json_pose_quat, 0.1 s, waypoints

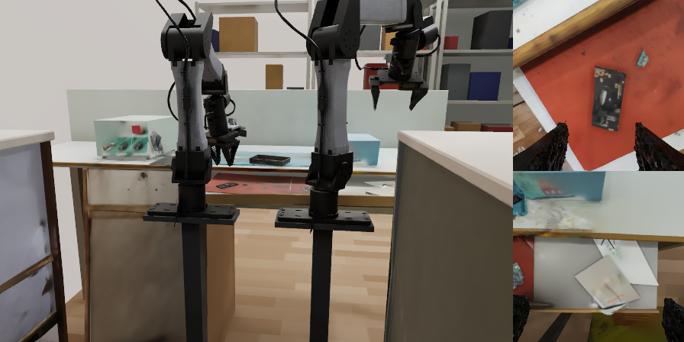R 273 -339 252, 47 2 -88, 1 -100 -2, 94. L 289 139 81, 19 -10 -98, -47 -89 0, 49. Camera -828 -113 300, 97 13 -21, 14 -99 0
{"right": {"position": [0.273, -0.339, 0.252], "rotation": [0.009, -0.970, -0.004, -0.241], "gripper": 0.094}, "left": {"position": [0.289, 0.139, 0.081], "rotation": [0.027, 0.965, -0.238, 0.106], "gripper": 0.049}}

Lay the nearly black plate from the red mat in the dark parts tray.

{"right": {"position": [0.275, -0.340, 0.255], "rotation": [0.004, -0.969, -0.004, -0.246]}, "left": {"position": [0.289, 0.134, 0.066], "rotation": [0.026, 0.961, -0.260, 0.094], "gripper": 0.048}}
